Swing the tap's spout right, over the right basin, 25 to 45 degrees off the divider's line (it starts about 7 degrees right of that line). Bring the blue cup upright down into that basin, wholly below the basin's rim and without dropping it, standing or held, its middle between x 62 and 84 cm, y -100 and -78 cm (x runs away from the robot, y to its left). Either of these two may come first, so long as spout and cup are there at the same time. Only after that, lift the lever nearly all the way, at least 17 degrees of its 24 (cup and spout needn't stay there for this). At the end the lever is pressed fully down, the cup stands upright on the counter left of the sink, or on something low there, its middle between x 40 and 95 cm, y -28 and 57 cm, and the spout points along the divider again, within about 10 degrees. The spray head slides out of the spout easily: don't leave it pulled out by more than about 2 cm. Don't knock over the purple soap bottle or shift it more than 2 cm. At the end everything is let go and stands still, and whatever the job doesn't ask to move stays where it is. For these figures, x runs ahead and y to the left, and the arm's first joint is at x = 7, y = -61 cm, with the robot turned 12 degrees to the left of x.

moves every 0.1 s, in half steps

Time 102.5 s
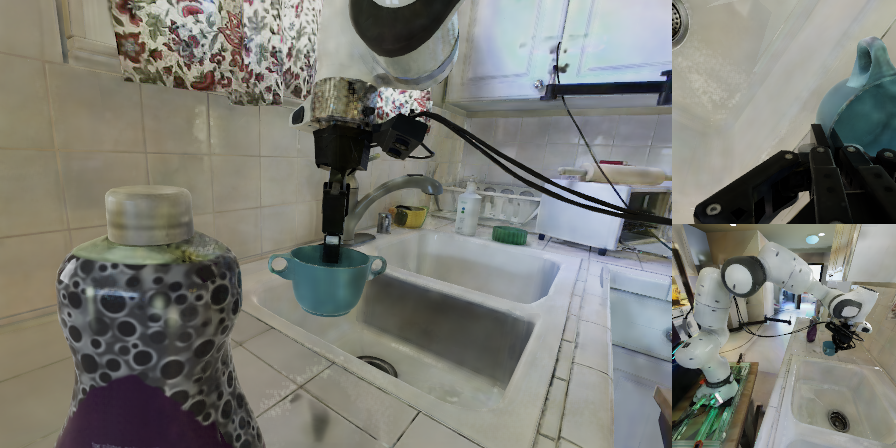C513 R500536355497599483495483402004e612442326

R423506478502494495497
R420508477502494495497
R413508472502494495497
R425508479502496495497
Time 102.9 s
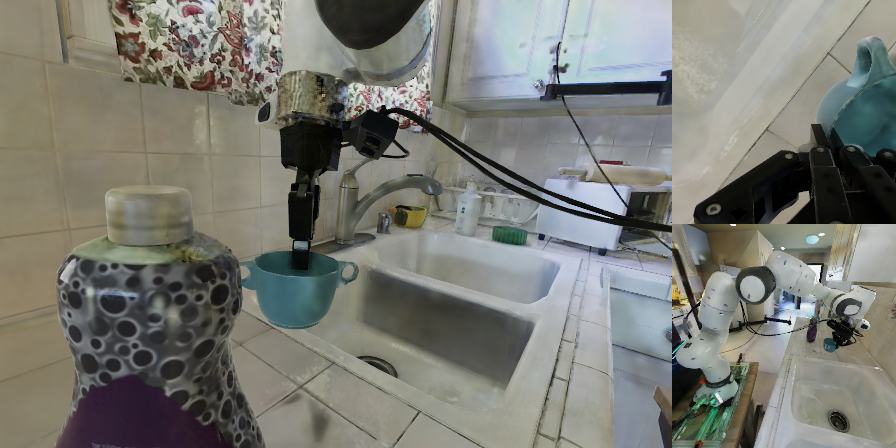C513 R489536347498598483499483401004e605448326

R427524478502496495497
R431536480502496495497
R437540484
R448548491
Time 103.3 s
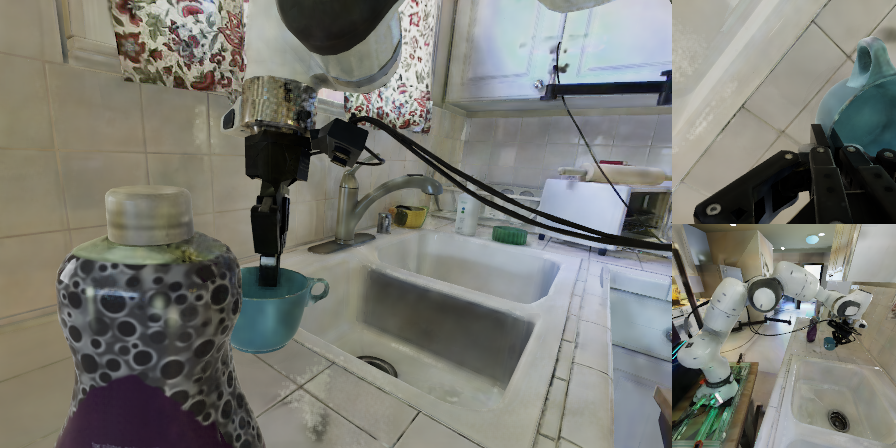C513 R482540341499598483502483402004e598454325

R461548498
R472544506
R476538510
R478528514
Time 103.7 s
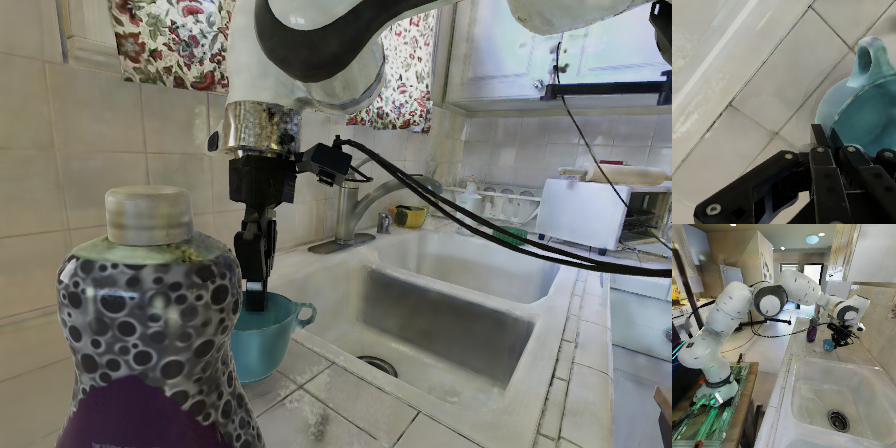C513 R479547338500598482502482402004e594459325

R481524515
R481522515
R481524515
R481524515
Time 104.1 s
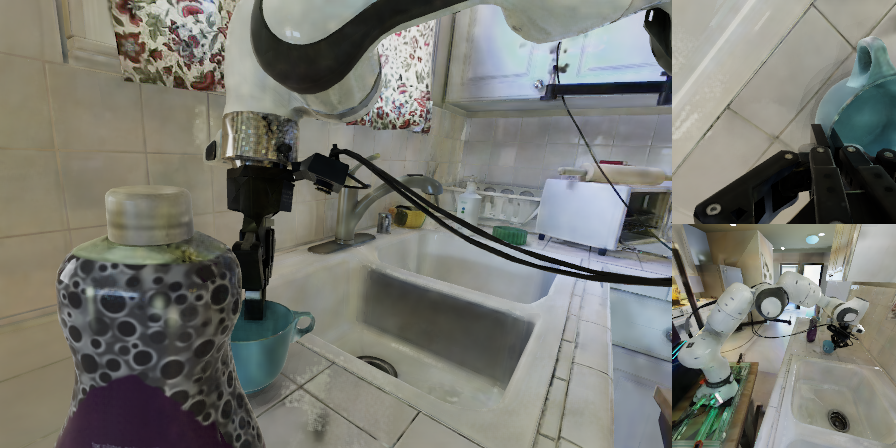C513 R479549338501598482502482402004e593460325

R482526517
R482522517
R483518516
R483512516
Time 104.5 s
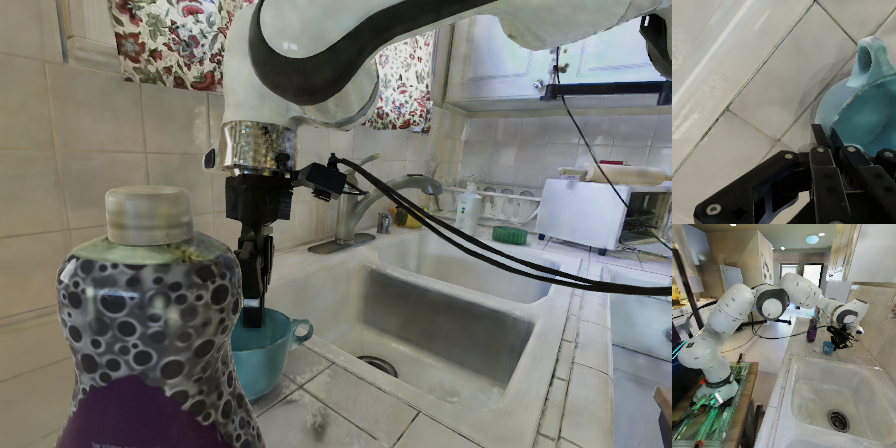C513 R478551338501598482502482402004e593461325

R483508516
R484508517
R484508517
R485508515
